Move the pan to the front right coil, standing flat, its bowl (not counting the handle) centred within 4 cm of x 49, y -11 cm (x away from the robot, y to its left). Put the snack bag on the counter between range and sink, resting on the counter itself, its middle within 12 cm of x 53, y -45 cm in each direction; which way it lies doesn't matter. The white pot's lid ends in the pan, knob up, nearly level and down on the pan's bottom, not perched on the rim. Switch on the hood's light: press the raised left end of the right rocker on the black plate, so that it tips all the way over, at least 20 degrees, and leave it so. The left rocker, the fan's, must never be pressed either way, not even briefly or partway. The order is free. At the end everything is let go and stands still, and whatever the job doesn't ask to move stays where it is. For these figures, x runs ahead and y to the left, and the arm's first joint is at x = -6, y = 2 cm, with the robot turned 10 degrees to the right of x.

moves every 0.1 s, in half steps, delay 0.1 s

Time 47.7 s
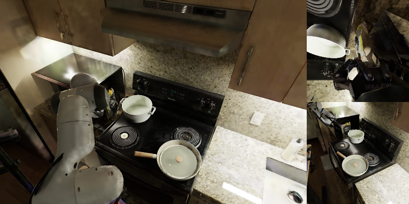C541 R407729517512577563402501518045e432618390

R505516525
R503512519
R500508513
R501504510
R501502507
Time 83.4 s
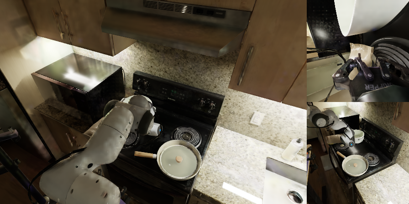C541 R446763490424542550532591473044e477640390

R487522537503506503500
R490518532503506503500
R495516528503506503500
R498514525503508503460
R499514524503508503460
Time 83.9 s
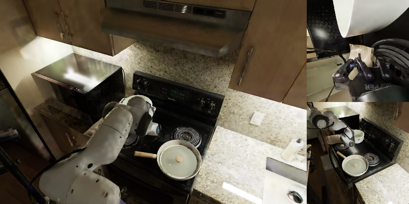C541 R445764492424542550532591473042e476643390

R498512523503506503460
R497512524503506503469
R497512521503506503478
R499508517501504502487
R501504510
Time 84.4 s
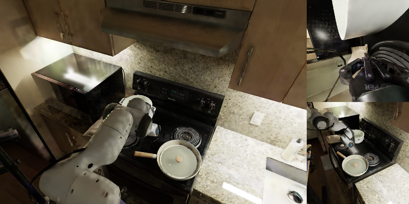C541 R444766494425541552531591473002e476645390

R502500506
R503496503
R501496502
hold
R499498496
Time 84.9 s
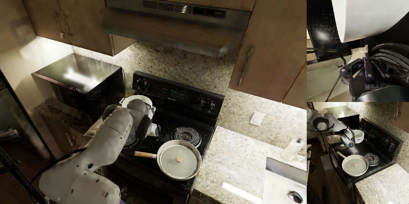C541 R445766496425540553530591473000e475647390

R499498496
R499498496
R500498494
R500498494
R500498494
R500498494
R500498494
R500498494
R500498494
R502498496
R500498497
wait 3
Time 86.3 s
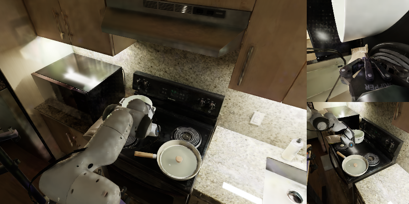C541 R445766495425541553530591473000e475646390

hold
hold
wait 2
R505478490
R511456482
R501414467502490496540
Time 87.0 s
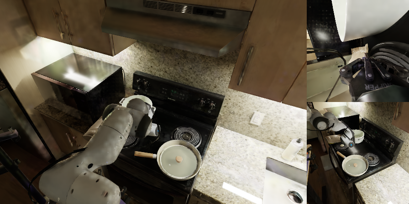C541 R445766495425541552531591472000e475644390

R489376457502478490540
R460354447506456479540
R434344438507438471540
R412372443506426461540
R402404449504420455540
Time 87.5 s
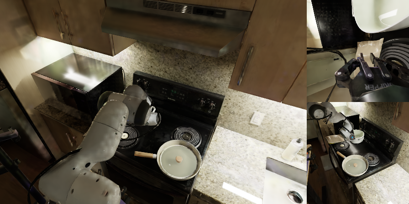C541 R441746490421548539545588482034e472625390

R403444459503420448540
R409472470503422445540
R422492479506424442532
R434502493512428440524
R443508507516430439515
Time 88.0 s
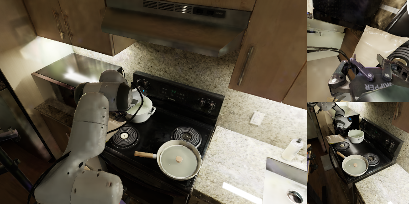C541 R423734484432573504573567515077e454611389

R445510515522432439507
R442512521528432440500
R437512522532432442500
R422518522536428446500
R410522521540426451500e412516483
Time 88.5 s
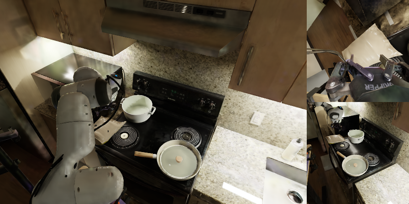C541 R410734486466594495577531556088e435610387

R399532520539424456500e418526483
R396544517537426461500
R408572515529436470500
R422596516525446476500
R442620521517460483500
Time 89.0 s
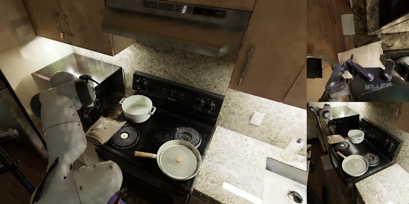C541 R388739487490599511548495587088e418614384

R455636528514470488500
R460640534509476492500
R462642535508480494500
R467634533507484496500
R472626529506486498500
